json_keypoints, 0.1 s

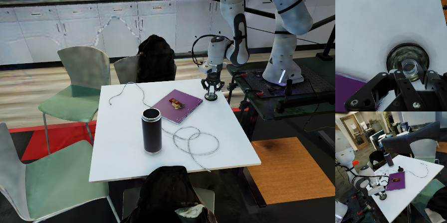R 346 -57 30, -1 -1 -100, -90 43 1, 29. Camera 813 1122 860, -13 -78 -61, -99 17 0
{"arm": {"points": [348.1, -55.8, 150.2, 368.7, -68.0, 30.0, 324.1, -46.6, 30.4]}}

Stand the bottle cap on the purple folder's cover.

{"arm": {"points": [354.3, -49.6, 145.3, 363.3, -54.0, 25.3, 344.9, -46.2, 25.3]}}
